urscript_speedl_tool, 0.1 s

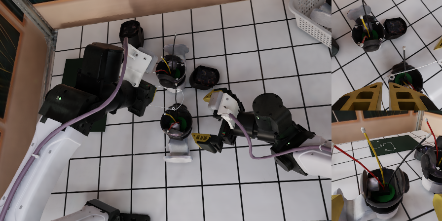R -58 729 279, -92 23 33, 34 2 94, 92. L -174 639 326, 32 81 48, 84 -2 -53, 4. Camera 877, -19 91 38, 98 20 0

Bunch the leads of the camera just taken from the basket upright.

speedl(in_tool([0.000, 0.000, 0.000, 0.00, 0.00, 0.00]), a=5) # right
rq_move(2) # right
speedl(in_tool([0.002, 0.005, 0.003, 0.00, 0.00, 0.00]), a=5) # left
rq_move(255) # left
